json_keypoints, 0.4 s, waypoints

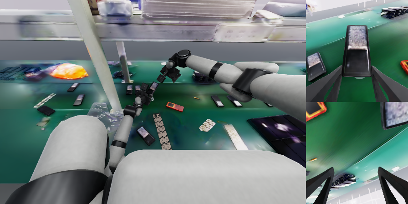R 671 -65 181, 37 -13 -92, 68 71 17, 80. L 600 89 91, 85 -43 -30, -48 -87 -10, 52. Base. Camera 65 59 566, 69 0 -72, 0 -100 1
{"right": {"points": [627.1, -49.6, 291.7, 636.9, -100.5, 172.6, 705.1, -29.8, 189.7]}, "left": {"points": [498.3, 140.7, 126.8, 582.8, 57.1, 87.0, 617.6, 120.2, 94.3]}, "base": [0.0, 0.0, 0.000]}

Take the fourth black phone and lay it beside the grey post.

{"right": {"points": [627.3, -48.8, 292.0, 636.8, -100.3, 172.7, 706.3, -28.4, 190.4]}, "left": {"points": [465.5, 190.4, 114.2, 568.5, 161.5, 53.6, 569.9, 215.1, 54.0]}, "base": [-0.5, -0.2, 0.000]}
